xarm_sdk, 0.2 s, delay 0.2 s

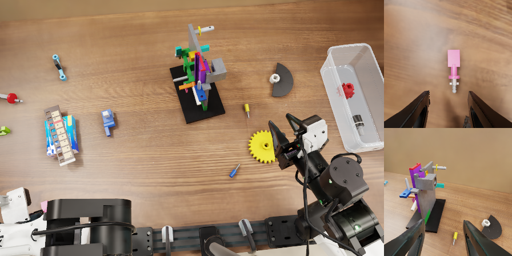R 216 -168 241, 93 34 -13, 35 -94 0, 42. L 66 438 65, 40 14 -91, 29 -96 -2, 41. Camera -41 47 891, 37 -2 -93, -8 -100 -1
right.set_servo_cartesian([215.8, -167.9, 240.7, -178.3, -82.5, 18.6])
right.set_gripper_position(378)
left.set_servo_cartesian([66.1, 437.7, 64.6, -178.7, -25.0, 16.1])
left.set_gripper_position(371)

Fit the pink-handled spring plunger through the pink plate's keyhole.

right.set_servo_cartesian([215.9, -168.1, 240.6, -178.4, -82.4, 18.6])
right.set_gripper_position(382)
left.set_servo_cartesian([61.4, 427.4, 51.8, -180.9, -24.2, 18.1])
left.set_gripper_position(380)
